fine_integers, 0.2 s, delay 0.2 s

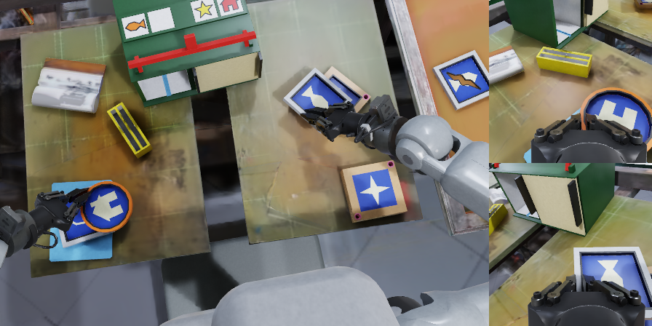R 465 -199 65, 51 55 -66, 60 -78 -18, 13. L 377 303 54, 46 -53 -71, -76 -65 -1, 9. Camera 112 5 1153, 24 -4 -97, -18 -98 0
46461,-19855,6494,-24326,-7194,-9854,1279,37666,30264,5438,24014,-11156,9935,885

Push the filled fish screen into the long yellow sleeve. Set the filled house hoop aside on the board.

45365,-8080,10111,-22998,-3097,-8883,0,36088,19142,4542,23806,-11320,9854,0
